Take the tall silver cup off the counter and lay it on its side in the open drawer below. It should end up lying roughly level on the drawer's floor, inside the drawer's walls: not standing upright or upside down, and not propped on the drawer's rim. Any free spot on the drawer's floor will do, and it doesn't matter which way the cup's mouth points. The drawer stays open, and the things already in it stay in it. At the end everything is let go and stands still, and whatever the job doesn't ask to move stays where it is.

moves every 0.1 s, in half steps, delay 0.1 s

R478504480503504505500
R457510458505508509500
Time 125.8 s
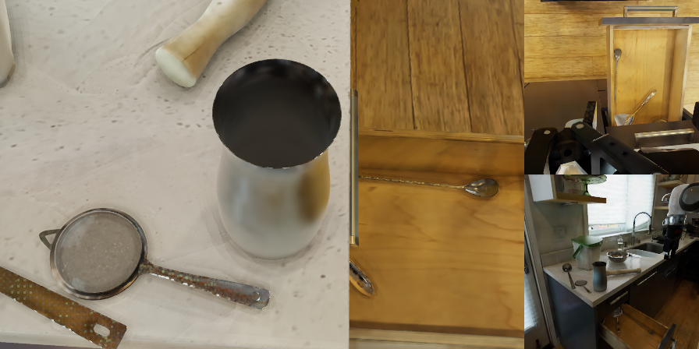C562 R575583367504599488491488401088e690500357

R436514439507512513500
R444514442506510512500
R442516438506512512500
R439516436506514515500
R434516429506514518500
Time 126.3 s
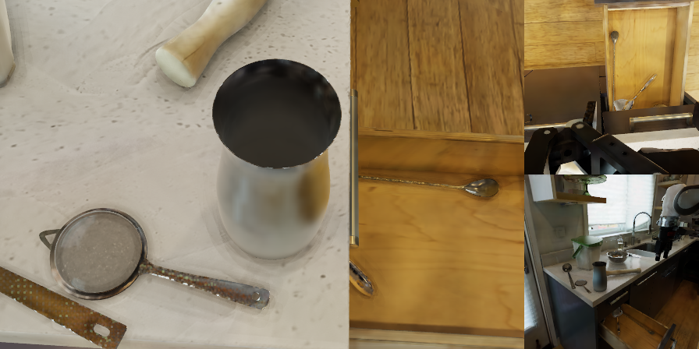C562 R566585358497600494487493401088e687499356

R446514439504512514500
R446516439506512515500
R442516438506514518500
R435516430508516519500
R448514443509512515500
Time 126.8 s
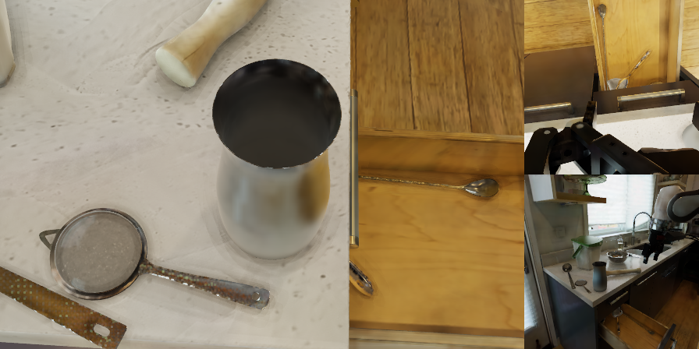C562 R555587346487599498480496402088e682498354

R447514445510512516500
R443510444513514518500
R433510436514516521500
R444506448512514517500
R441508445512514520500
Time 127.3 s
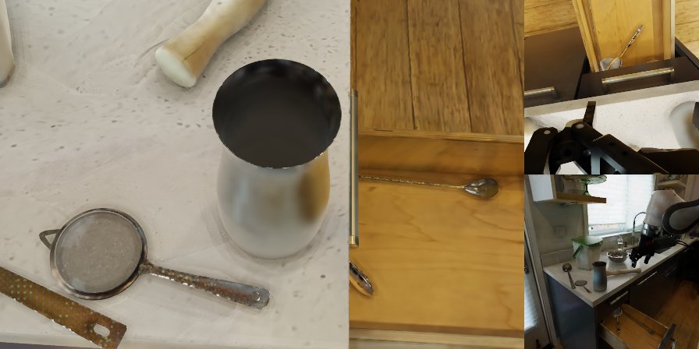C562 R547590333477597506473500404088e676497351

R437508444514516521500
R432508438516516525500
R443508446512514520500
R442508441512514520500
R438508440514516524500
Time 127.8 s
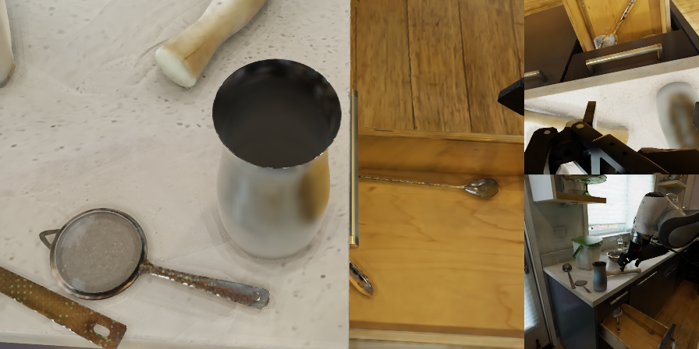C562 R539592322466592517465504407088e668497348

R435506435514518527500
R433510423516518531500
R433510421518520535500
R445508438514518527500
R448506440516520528500
